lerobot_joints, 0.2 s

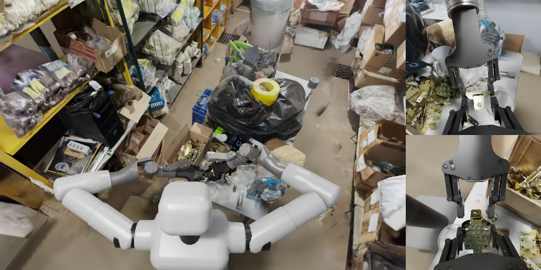R joints 122 60 -126 -114 65 18 53, 314 -69 150, -13 67 -73, 99 16 -2, 40. L joints 74 120 -57 -126 -77 -2 -20, 311 -35 160, 9 -94 -34, -100 -8 -4, 36. Camera -138 -31 1199, 55 0 -84, 2 -100 2
{"right_j1.pos": 121.9, "right_j2.pos": 59.7, "right_j3.pos": -125.8, "right_j4.pos": -114.0, "right_j5.pos": 65.0, "right_j6.pos": 18.2, "right_j7.pos": 52.5, "right_grip.pos": 55, "left_j1.pos": 73.5, "left_j2.pos": 120.0, "left_j3.pos": -57.3, "left_j4.pos": -126.2, "left_j5.pos": -77.1, "left_j6.pos": -1.6, "left_j7.pos": -19.5, "left_grip.pos": 50}

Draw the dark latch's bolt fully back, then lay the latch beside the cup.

{"right_j1.pos": 121.9, "right_j2.pos": 59.7, "right_j3.pos": -125.8, "right_j4.pos": -114.0, "right_j5.pos": 65.0, "right_j6.pos": 18.2, "right_j7.pos": 52.5, "right_grip.pos": 0, "left_j1.pos": 73.5, "left_j2.pos": 120.0, "left_j3.pos": -57.3, "left_j4.pos": -126.4, "left_j5.pos": -77.6, "left_j6.pos": -1.3, "left_j7.pos": -19.1, "left_grip.pos": 12}
